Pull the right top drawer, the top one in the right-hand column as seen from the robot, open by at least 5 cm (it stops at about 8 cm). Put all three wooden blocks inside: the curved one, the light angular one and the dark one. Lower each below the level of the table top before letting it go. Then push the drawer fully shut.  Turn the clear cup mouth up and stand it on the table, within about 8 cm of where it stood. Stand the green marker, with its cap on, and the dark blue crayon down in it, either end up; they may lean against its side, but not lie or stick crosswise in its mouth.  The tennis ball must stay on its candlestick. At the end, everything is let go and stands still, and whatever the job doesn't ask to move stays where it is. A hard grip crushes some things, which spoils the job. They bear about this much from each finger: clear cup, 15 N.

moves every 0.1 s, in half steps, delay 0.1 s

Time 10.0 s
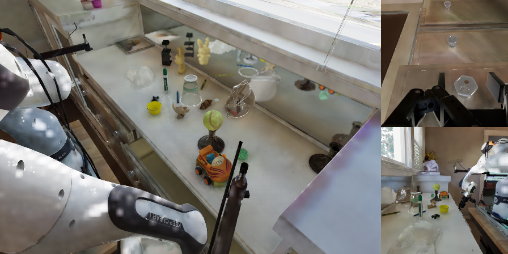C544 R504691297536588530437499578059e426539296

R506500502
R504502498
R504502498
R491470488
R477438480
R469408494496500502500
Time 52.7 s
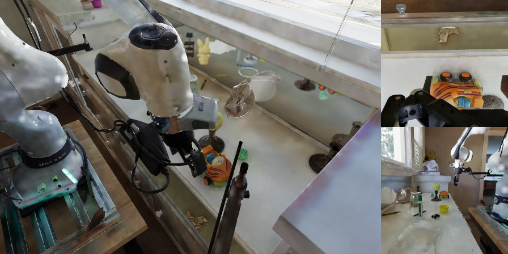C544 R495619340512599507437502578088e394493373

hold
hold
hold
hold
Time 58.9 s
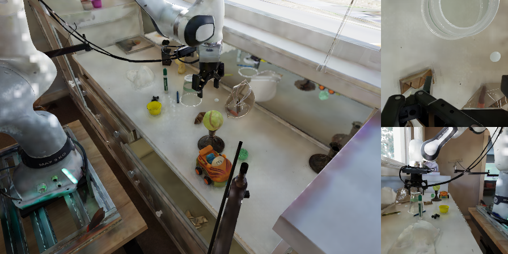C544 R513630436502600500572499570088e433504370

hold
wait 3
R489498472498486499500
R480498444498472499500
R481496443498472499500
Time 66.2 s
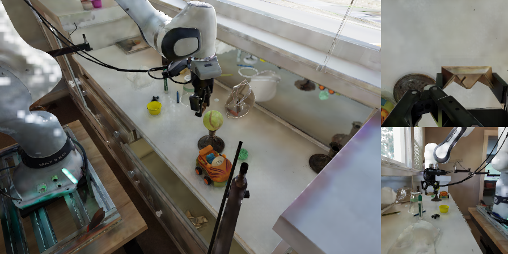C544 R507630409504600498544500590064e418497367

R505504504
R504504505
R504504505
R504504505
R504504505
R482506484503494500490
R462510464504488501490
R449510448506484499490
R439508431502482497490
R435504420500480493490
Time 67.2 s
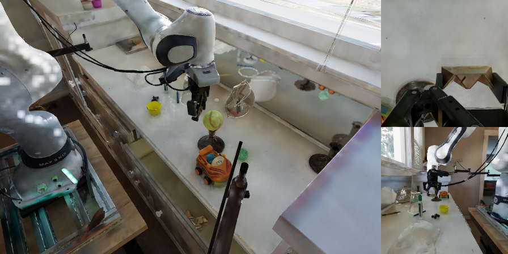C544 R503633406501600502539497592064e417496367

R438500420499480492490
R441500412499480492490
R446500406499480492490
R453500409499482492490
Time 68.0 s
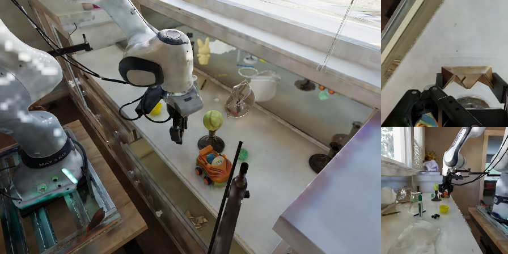C544 R489638383502600508520492598064e403493370

R471504413501482488490
R474506415501484488490
R479506411501484488490
R484508412501484488490
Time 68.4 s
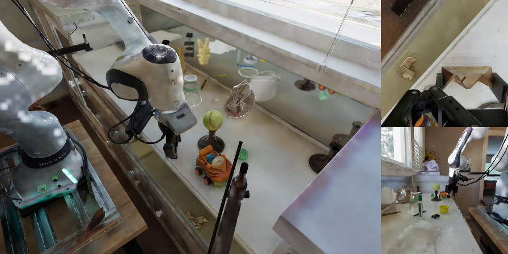C544 R485640370504599510511489599064e402493368

R488508410501482488490
R492512408503482490490
R496516406503482490490
R499520406502482491490
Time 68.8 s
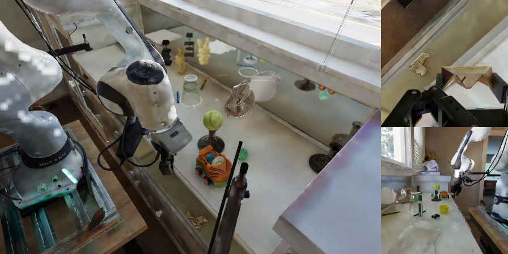C544 R483642356508599513502487599064e402493365

R503524404501480488490
R510526404502478487490
R513522424501482488490
R519524429501480488490
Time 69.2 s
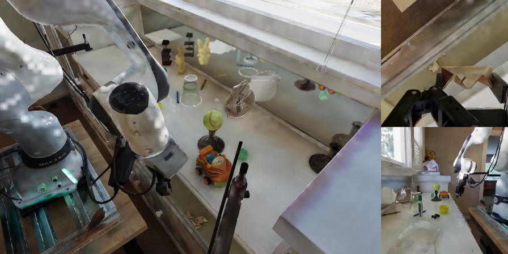C544 R482644343512598515491486599064e406493360

R522524431501476486490
R527526435501472483490
R528526436500470480490
R533528450499468479490
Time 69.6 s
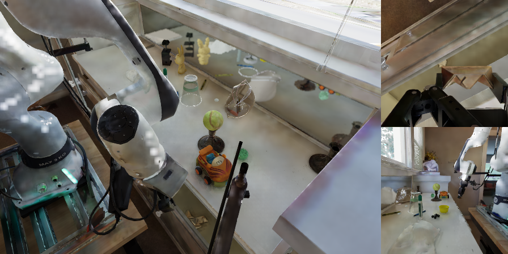C544 R484647334517597519478485596064e412495355

R537528465497466478490
R542526482498462476490
R546526495498460473490
R551528506496460472490
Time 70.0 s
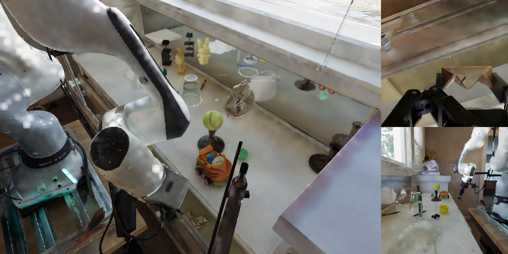C544 R488651330525594522459490591064e419497351

R553532513497458470490
R551538516499464474490
R548542514500470480490
R543552513501480486490
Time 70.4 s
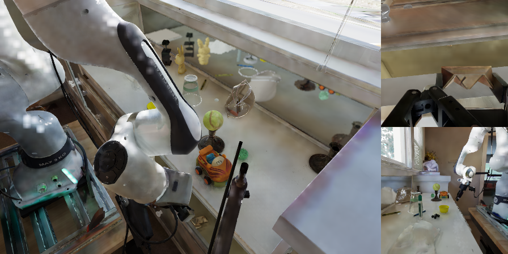C544 R494655332533591526442498581064e425500348

R542560514500488490490
R530548510501492496490
R525550507
R523546503
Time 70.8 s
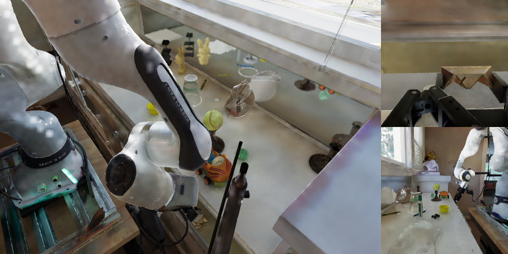C544 R499662335536589530436500577064e433505344

R522544501
R516538499
R512534497
R511530496
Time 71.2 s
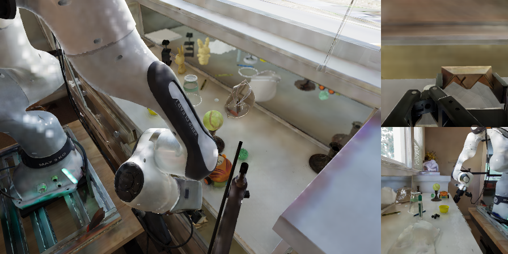C544 R501667337536588531435500576064e438509341

R511526496
R508524496
R508524496
R507524498
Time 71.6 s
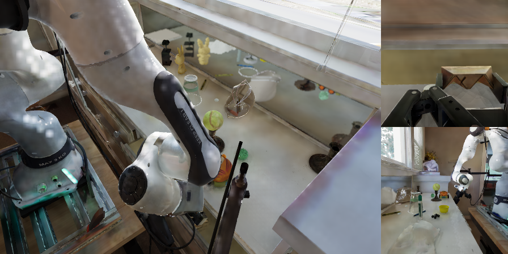C544 R502670337536588531435500576064e441512339

R507522498
R505516496
R504510495
R502506494
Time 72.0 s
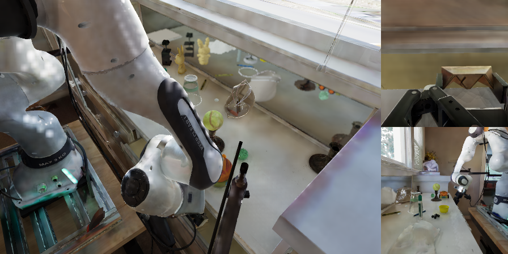C544 R503673338536588531435499576064e442513339

R502504494
R499504494494500501514
R500504497496500502513
R500504500497500500513
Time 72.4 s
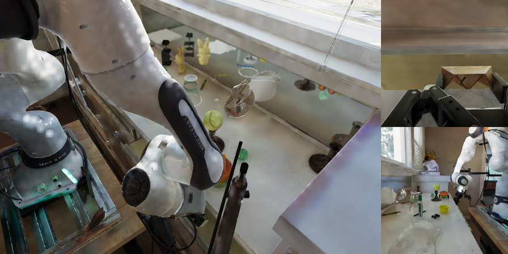C544 R503673337536588530435500576067e443514339

R500502500499500502508
hold
hold
hold
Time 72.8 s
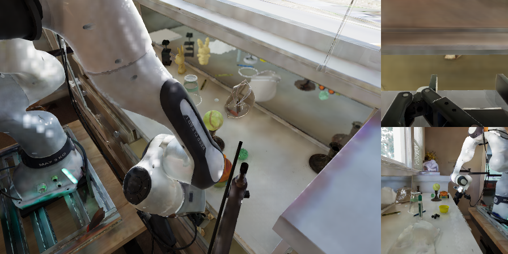C544 R503673337536589529435501576077e443514339

hold
hold
hold
hold
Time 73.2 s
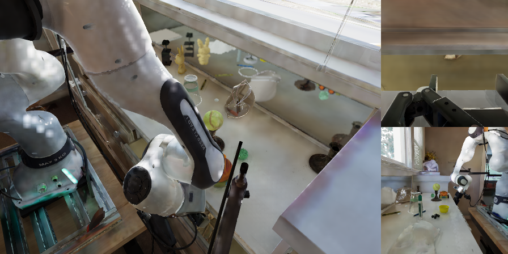C544 R503673337536589529435501576077e443514339

hold
hold
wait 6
R485466486500500500488
R469432471500500500488
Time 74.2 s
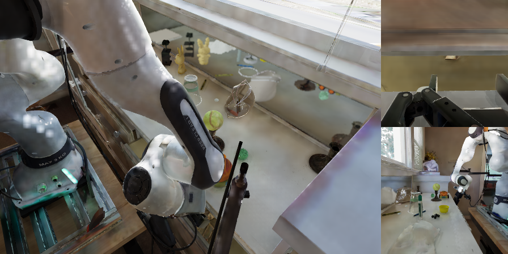C544 R503673337535589529436501576076e442514339

R453430449500504500469
R443434436500506497479
R438448433502506497480
R435474430504506498472
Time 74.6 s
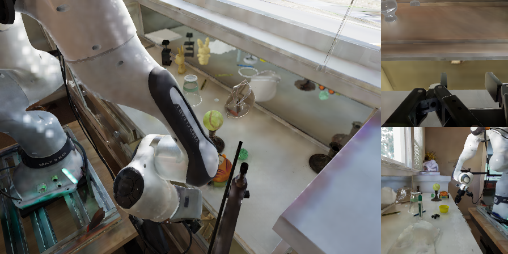C544 R499668328534590526437502577050e438510339

R438494430504506498482
R450502447504506498483
R467530470504502498493
R483558489
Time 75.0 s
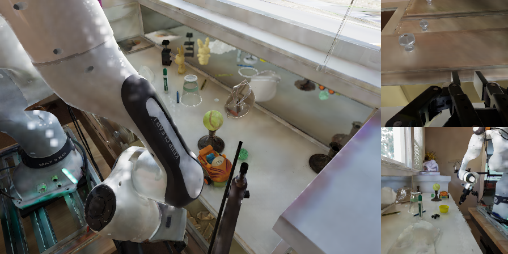C544 R491667317535591524441501581026e434508336

R492566501502496497500
R505582504
R515590504501498496500
R524576505499498494500
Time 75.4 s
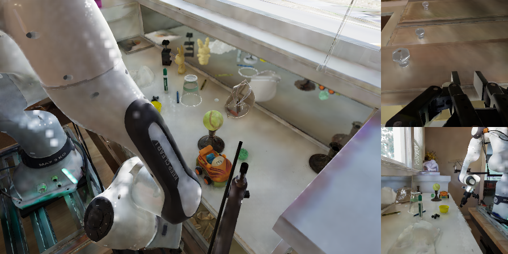C544 R488675317533591526440499580026e438513332

R530560510499498494500
R532536514498498493500
R532518514496500495500
R532506517496500495500
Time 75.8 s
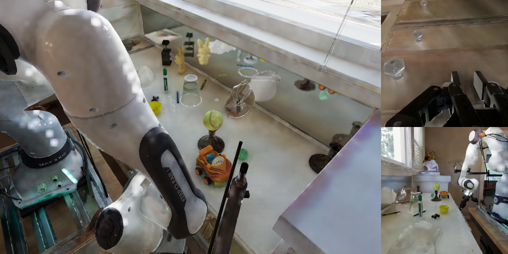C544 R491684318534590527440498580026e444520329

R533502520
R538502526
R549502538
R560504546e527512528
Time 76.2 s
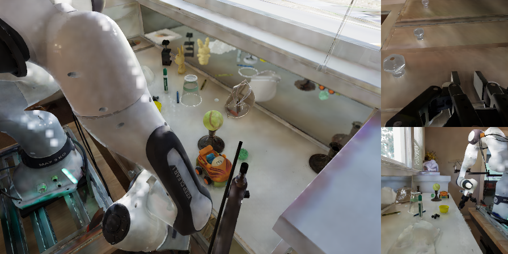C544 R493684320534591526440499580026e446521330

R567504551e530514530
R570504553
R567504551
R564506548
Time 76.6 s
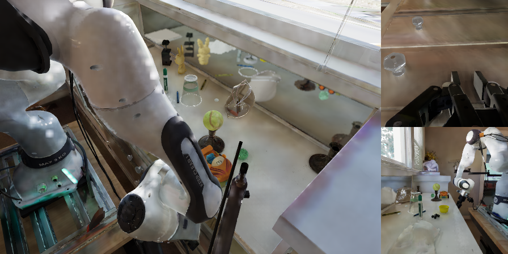C544 R500684325534590526439501579026e448522333

R560506546
R553508540
R548508536e523516523
R541508532e520514523
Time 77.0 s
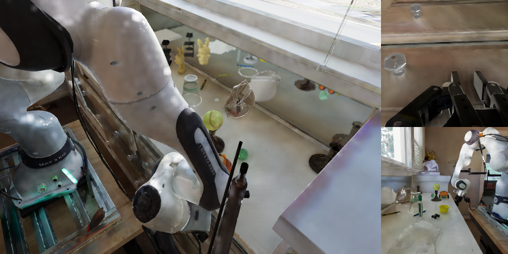C544 R506685330534590526438501579026e451523336

R538508529
R530506523
R529504522502504497500
R529502522504504495500
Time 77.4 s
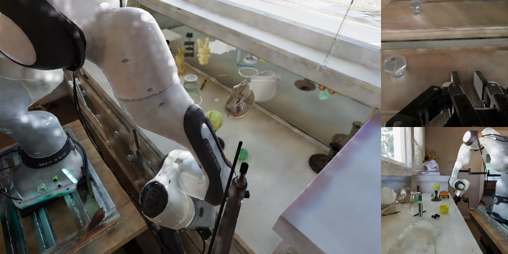C544 R508685332533591525438501579026e453525338

R529500522504504495500
R510480507504504495500
R490462493504504495500
R471440478504502495500
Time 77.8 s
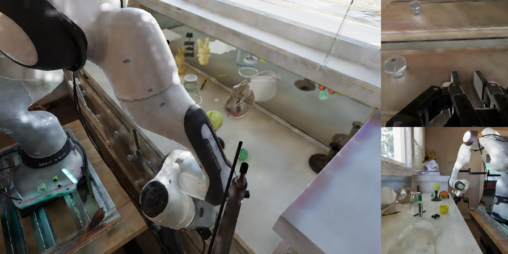C544 R508686331533591524439501579026e453524339

R452418464504502495500
R442394464505500496500
R439376468505500496500
R445354483504500498540
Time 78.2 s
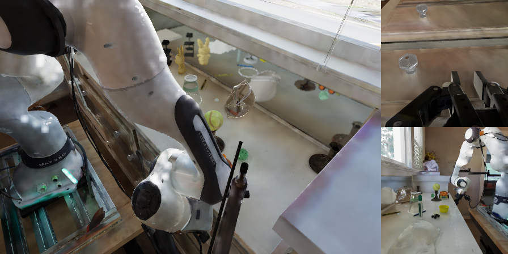C544 R506678326534591524440502580026e447518339

R451338495504500498540
R452332516499498504540
R451334531496498509540
R451350548492496514540
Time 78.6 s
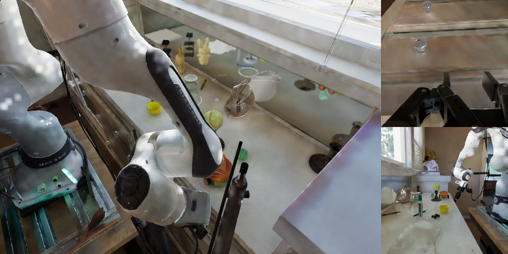C544 R504658323533591524440501580053e433505344

R450368560489496517531
R448378566485496519521
R446384564483498522512
R444378563481498525500
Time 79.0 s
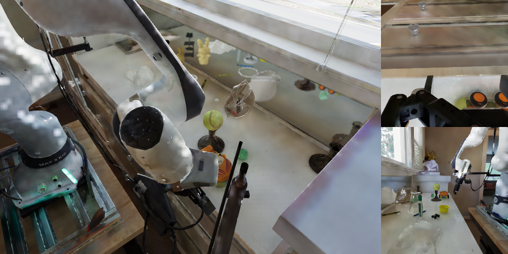C544 R502639331524595518438501578087e415496354

R446368564479498527500
R453402542483500519500
R458440516487502510500
R462476491492502507500
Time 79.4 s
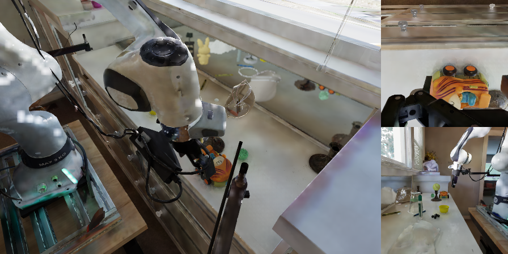C544 R500622342514598511436500577088e399492362

R465500481495502506500
R467508480496500505500
R472506484
R478502489
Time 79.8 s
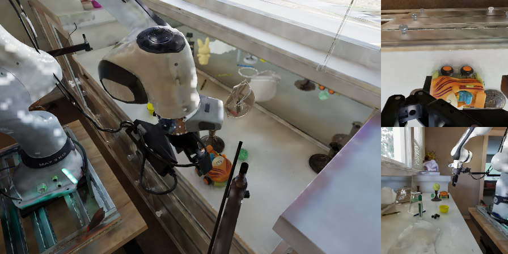C544 R498620341512599509437501578088e395492364

R486498495
R493494500
R497494500
R500496500
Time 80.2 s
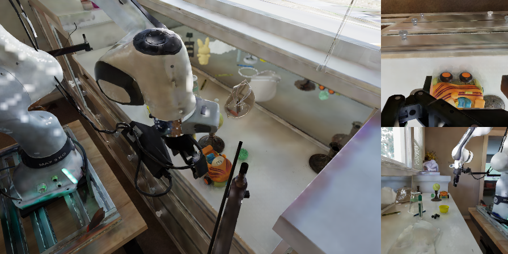C544 R495621340511599508437501578088e394492364

hold
hold
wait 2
R501488526499512494500
R503474552498526489500
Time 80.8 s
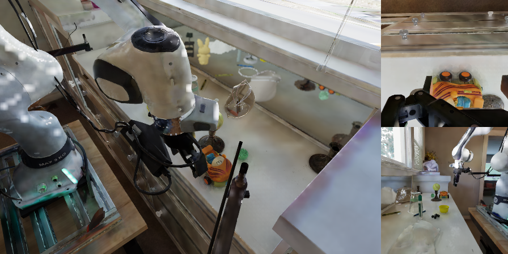C544 R495620340512599508437501578088e393492365

R502472554498528489500
R502464570498536483500
R503458578499542482500
R504464571499538482500
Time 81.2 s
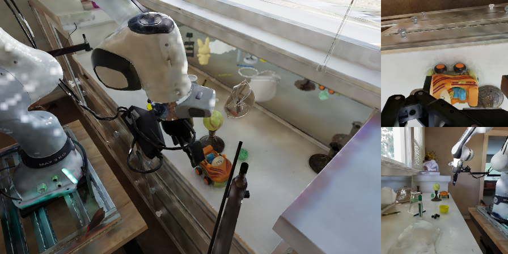C544 R495617347515599504446505584088e387492369

R503460578500542480500
R504458584500546477500
R505468569502538481500
R504466574500540480500
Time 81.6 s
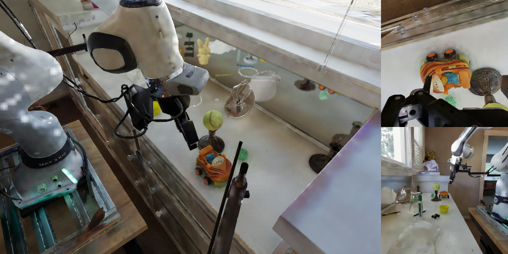C544 R495612357522597498462510592088e379494376

R505464579501544478500
R506462588501546476500
R507460590501548476500
R505462586501548476500
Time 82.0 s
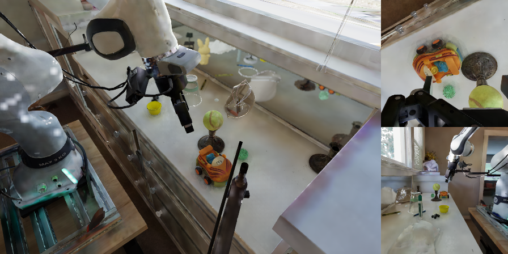C544 R496608369528596492481514597088e370498383

R505464579501548476500
R504468574500546477500
R505470572500544480500
R507472573502542481500
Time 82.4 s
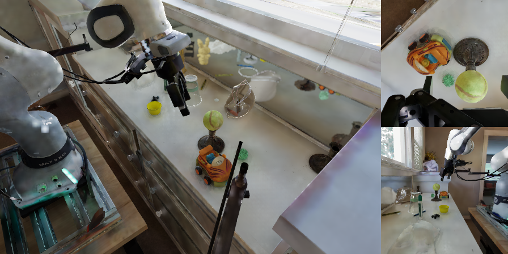C544 R495604380535592482503518598088e362504391

R510472576503540482500
R511474584503542482500
R511478591503544482500
R512480600505546481500
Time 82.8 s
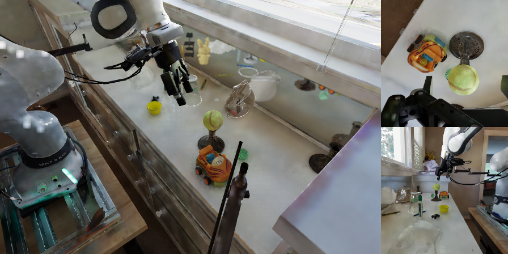C544 R495602389538588472523520595088e358510400

R512482602505546481500
R513486605504546478500
R513490608504546478500
R514494611504546478500
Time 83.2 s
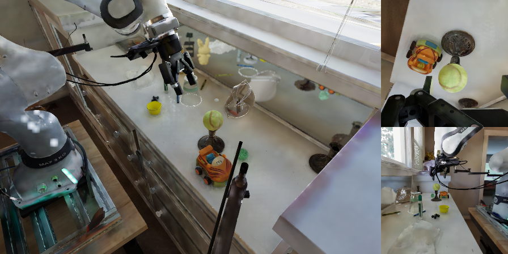C544 R495602400538585462545519587088e356518409

R512496612504546478500
R513500615504544478500
R513504618504544478500
R514508621504544478500
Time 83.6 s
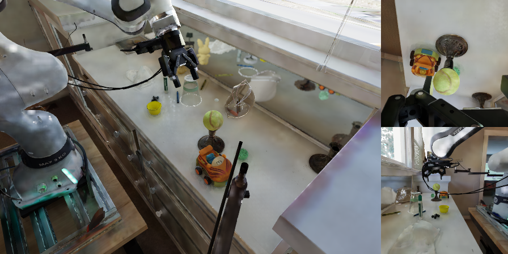C544 R495604411535580452565516574088e357528419

R514510624504544478500
R515514625504542478500
R516514628504542478500
R513508605506528482500
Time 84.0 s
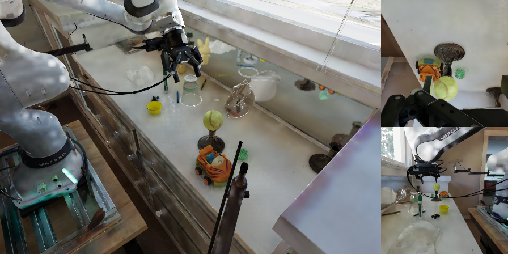C544 R496608422529576442582512557088e361538428

R512506602508524483500
R509504600508522486500
R505502602510520487500
R506498595511514488500
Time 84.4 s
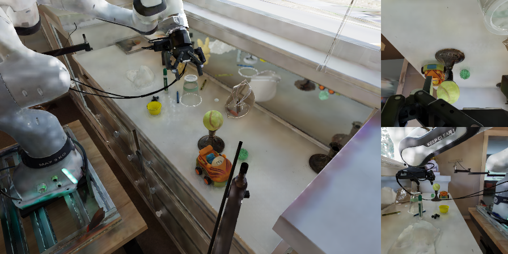C544 R496610430525572436590508544088e367545433

R505496589512508491500
R503494585512504491500
R501494584512502494500
R501492581512500494500
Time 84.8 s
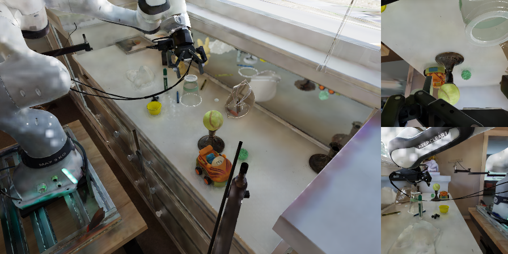C544 R497612435523571434592506538088e370548436

R499492580512500494500
R499492577514500495500
R499492577514500495500
R499492574514500495500
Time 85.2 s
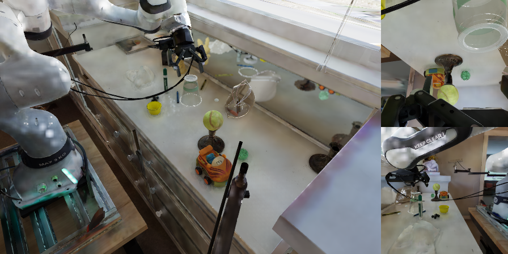C544 R497612438522571433593505537088e372550437

R501490568514498495500
R499490564514498495500
R497490560514498495500
R498490559514498495500
